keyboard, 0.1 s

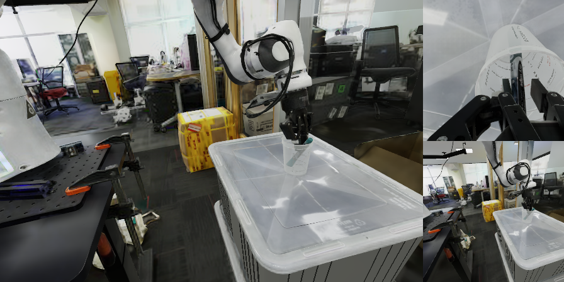R 249 289 561, 16 97 -21, 81 0 59, 30. Camera 380, -4 41 91, 100 9 0

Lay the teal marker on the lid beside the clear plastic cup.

-
